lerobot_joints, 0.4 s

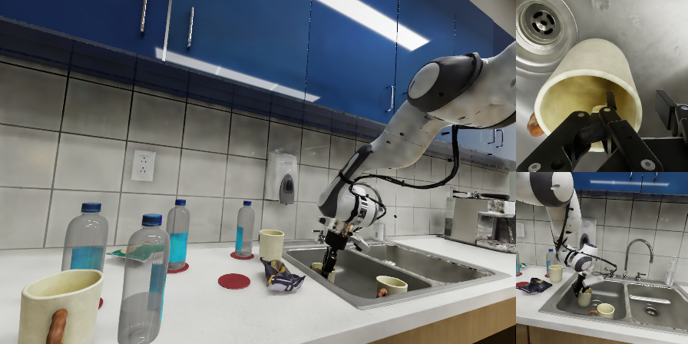R joints -27 41 14 -108 10 153 -77, 645 -125 -38, 16 20 -97, -76 65 1, 43. Camera 32 441 271, 91 -40 6, -40 -91 8
{"j1.pos": -27.1, "j2.pos": 40.5, "j3.pos": 13.8, "j4.pos": -107.8, "j5.pos": 10.0, "j6.pos": 152.8, "j7.pos": -77.3, "grip.pos": 49}

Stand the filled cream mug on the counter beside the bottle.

{"j1.pos": -26.8, "j2.pos": 40.7, "j3.pos": 13.7, "j4.pos": -107.8, "j5.pos": 10.1, "j6.pos": 153.3, "j7.pos": -77.5, "grip.pos": 0}
